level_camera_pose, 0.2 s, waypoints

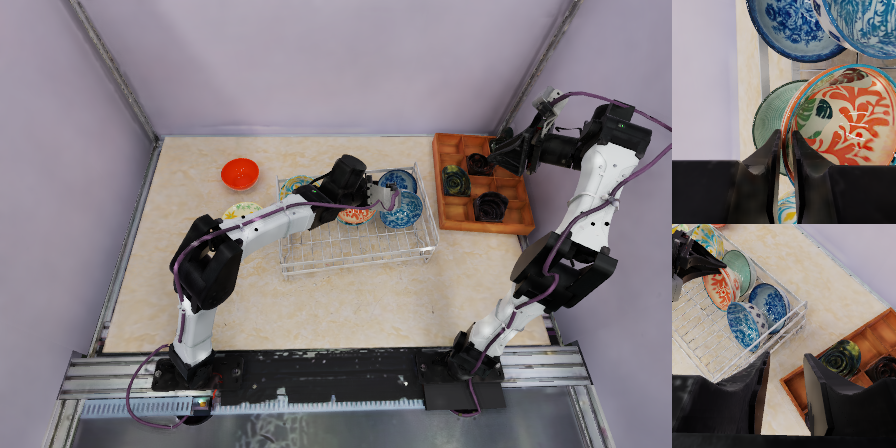R 357 587 530, -76 32 57, 61 2 79, 30. L 71 763 561, 53 58 62, 7 70 -71, 7. Camera 924, 2 86 51, 100 -2 0
R589647382424532557561502579030 L518691390553558562507570429007

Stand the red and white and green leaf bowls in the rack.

R589647382424532557561501580030 L516695390553559561507568427000
